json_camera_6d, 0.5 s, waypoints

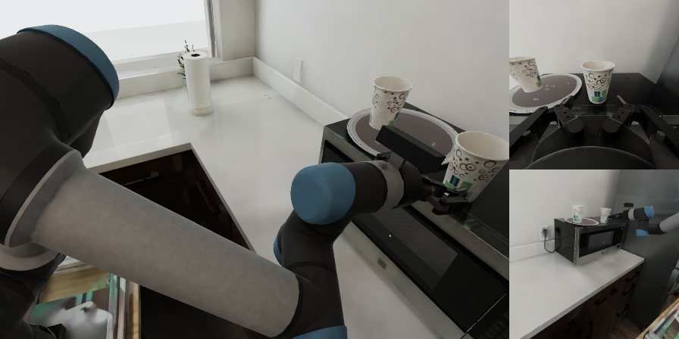R 324 15 525, 85 -6 52, 46 56 -69, 85. Camera 705, 0 -78 -62
{"arm": {"position": [0.324, 0.015, 0.525], "rotation": [0.248, -0.829, -0.501, 0.457, 0.556, -0.694], "gripper": 0.085}}

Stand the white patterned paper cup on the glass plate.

{"arm": {"position": [0.404, 0.004, 0.555], "rotation": [0.235, -0.828, -0.509, 0.456, 0.557, -0.694], "gripper": 0.085}}
